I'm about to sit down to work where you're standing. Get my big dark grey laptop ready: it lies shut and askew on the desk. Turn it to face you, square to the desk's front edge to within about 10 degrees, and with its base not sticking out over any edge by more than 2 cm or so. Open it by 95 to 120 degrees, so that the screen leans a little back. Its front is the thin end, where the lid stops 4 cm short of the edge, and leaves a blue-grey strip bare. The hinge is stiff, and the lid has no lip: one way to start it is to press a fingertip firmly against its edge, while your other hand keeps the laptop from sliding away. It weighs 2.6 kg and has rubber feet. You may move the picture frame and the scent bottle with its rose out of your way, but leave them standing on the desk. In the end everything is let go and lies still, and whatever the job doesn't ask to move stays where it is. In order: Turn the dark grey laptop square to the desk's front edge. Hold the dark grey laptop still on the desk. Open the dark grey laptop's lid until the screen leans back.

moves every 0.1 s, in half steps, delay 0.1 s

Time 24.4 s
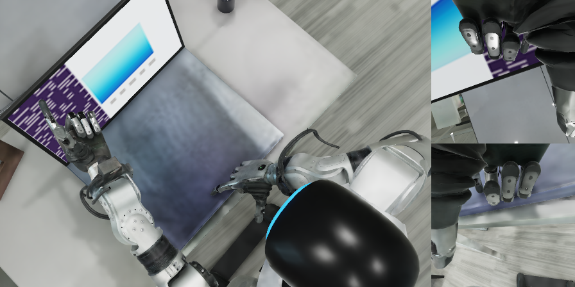C577 R509748273491574434584470455085e576701290 L433684302465422552451562561086e483706233

R563544479491502466500 L474492493501492502500
R563544479491502466500 L480490491501492502500
R563544479491502466500 L484488493501492502500
R563544479491502466500 L485486491501492502500
R563544479491502466500 L485486491501494502500
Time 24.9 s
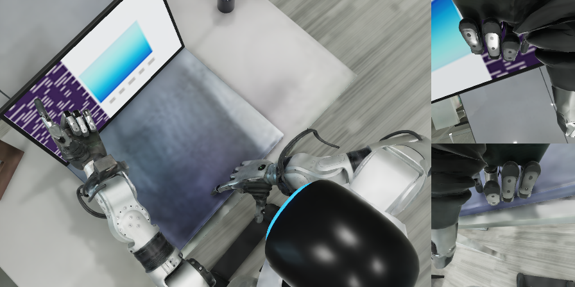C577 R509748273491574434584470455085e576701290 L431685302464422551450562560086e482705234

R563544479491502466500 L486486493
R562544478491502466500 L495488497
R563544479491502466500 L503490503
R563544479491502466500 L503490503
R563544479491502466500 L503492503
R561536483489504470500 L514498486500502503500
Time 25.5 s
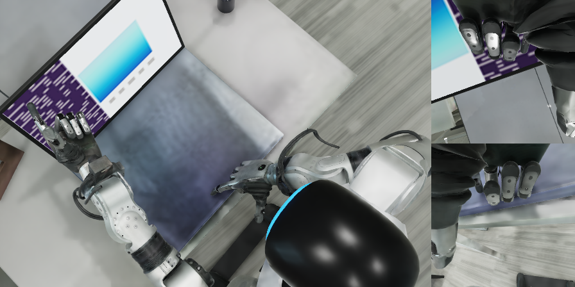C577 R509748273491574434584470455085e577701290 L428684301463421549447561559086e482706232

R559526490490508475500 L528510472495504504500
R557506503490516488500 L554524443491506508500
R547488516492522499500 L572530423488508510500
R530468527494526512500 L585532408487510513500
R508452535496528524500 L589528404487512513500
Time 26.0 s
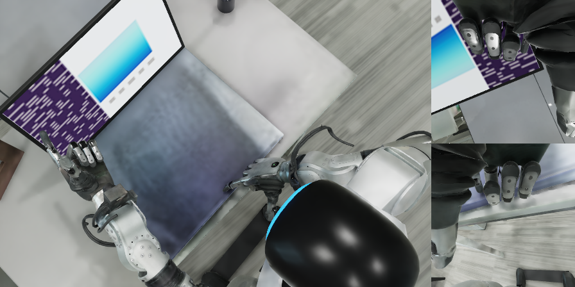C577 R516747276488573432579466450085e582697288 L435689288467423555444563555086e488710222

R488436530495526535500 L591526400487512513500
R481428524494524541500 L591524397490512513500
R486438521495522535500 L579522410492512509500
R488446517496518529500 L565516424495510509500
R489462509495512522500 L544512449497506505500
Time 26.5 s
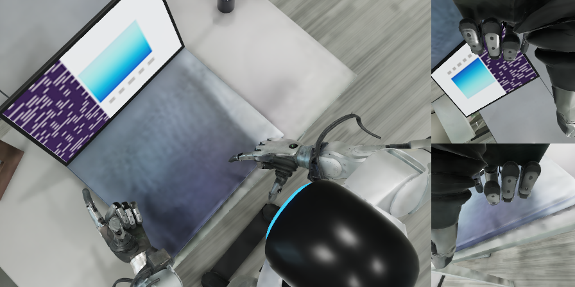C577 R515736285460568438574484435085e589691286 L453697266478427565442563552086e503711198

R493474501494508515500 L529512463497502503500
R496486493494504508500 L515508480
R500494490493504504500 L508510488
R500496487494502502500 L505510493
R501498486494502502500 L503512495
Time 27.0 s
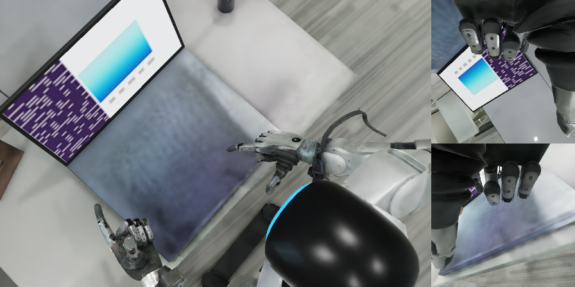C577 R514732287452565440572490431085e590690285 L457696260482426564441561553086e509708192

R501498486493502501500 L503514495
R501498486493500501500 L503514495495500497500
R501500489 L503510497
R502502490 L502506499
R502502493 L502504499
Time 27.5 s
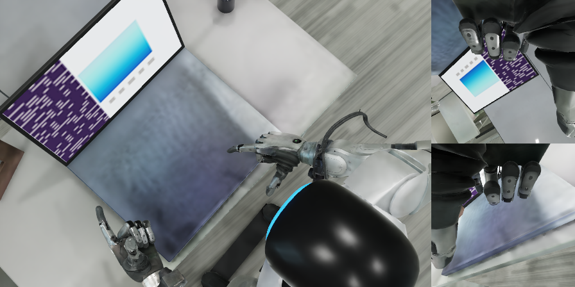C577 R514732286451563439572489431085e590689285 L458698260481427566441562552086e509707191

hold
hold
hold
hold
hold
